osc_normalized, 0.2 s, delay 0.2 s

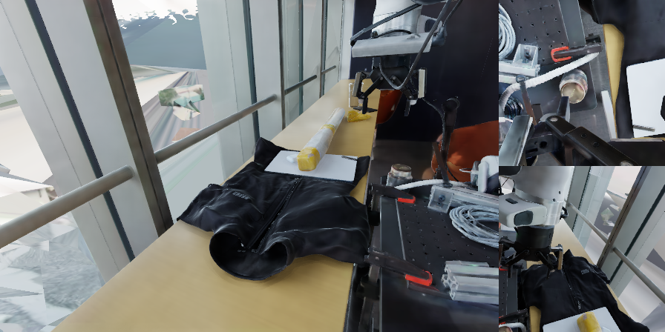R 363 -132 238, -2 -2 -100, 99 -13 -1, 88. Camera 357 552 408, 47 -78 -42, -87 -48 -9

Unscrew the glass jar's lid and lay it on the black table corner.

[-0.092, -0.087, -0.119, 0.009, -0.006, -0.308, -1.00]
